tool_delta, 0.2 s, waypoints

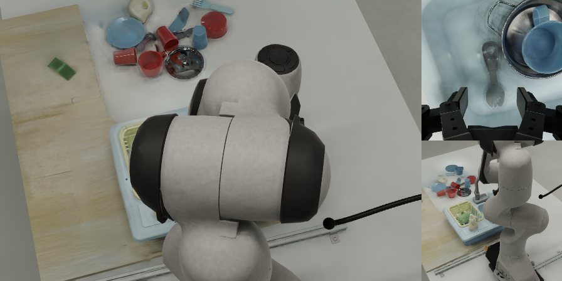R 123 1182 621, 3 100 4, -100 3 -1, 53. Camera 1294, 0 88 47, 100 0 0

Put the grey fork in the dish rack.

R503501501499500501501
